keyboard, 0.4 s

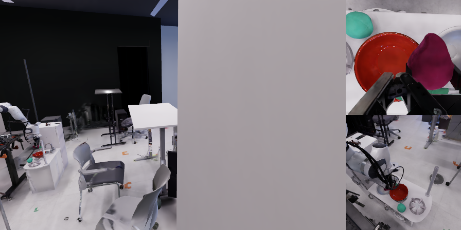R -1985 1121 2328, -9 100 -3, -35 -1 94, 53. Camera 1281, 0 26 96, 100 0 0

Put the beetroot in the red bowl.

> d21 f28 s28 i2 q2 l4 x40
